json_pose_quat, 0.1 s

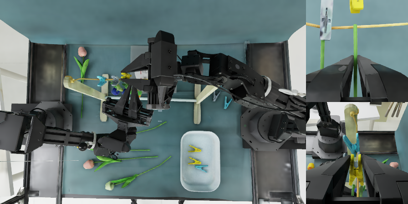R 116 57 496, 2 93 -37, 100 -1 4, 13. L 106 62 380, 80 -21 56, -28 -96 4, 3. Camera 7 -20 975, 10 4 -99, 1 -100 -3
{"right": {"position": [0.116, 0.057, 0.496], "rotation": [0.383, -0.580, -0.591, -0.409], "gripper": 0.013}, "left": {"position": [0.106, 0.062, 0.380], "rotation": [0.134, 0.467, -0.047, 0.873], "gripper": 0.003}}

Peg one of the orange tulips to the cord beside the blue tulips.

{"right": {"position": [0.116, 0.057, 0.497], "rotation": [0.384, -0.580, -0.591, -0.409], "gripper": 0.010}, "left": {"position": [0.107, 0.063, 0.382], "rotation": [0.134, 0.465, -0.042, 0.874], "gripper": 0.000}}
